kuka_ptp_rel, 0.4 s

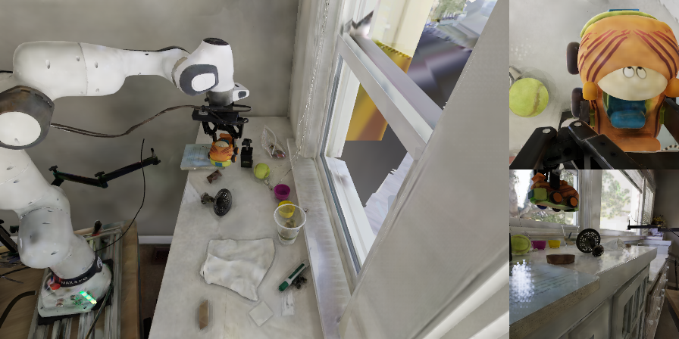R joints 10 -2 8 -108 1 107 -42, 531 175 177, 1 1 -100, -86 50 0, 65. Camera 375 -617 753, 24 71 -66, 95 -32 0

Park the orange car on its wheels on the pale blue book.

PTP_REL {A1 2.28, A2 1.60, A3 2.46, A4 -0.09, A5 -0.52, A6 1.43, A7 0.70}
GRIP(24.9)
